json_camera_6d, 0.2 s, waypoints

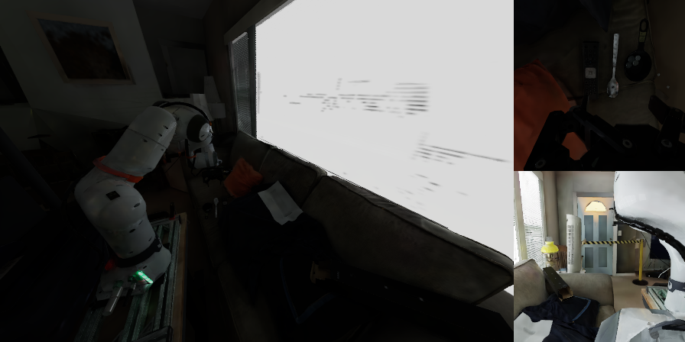R -325 113 1150, 2 86 52, -97 14 -20, 88. Camera 794, 0 -88 -48
{"arm": {"position": [-0.325, 0.113, 1.150], "rotation": [0.241, 0.498, -0.833, -0.970, 0.141, -0.196], "gripper": 0.088}}

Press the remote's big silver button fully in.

{"arm": {"position": [-0.325, 0.114, 1.153], "rotation": [0.241, 0.501, -0.831, -0.970, 0.140, -0.197], "gripper": 0.088}}
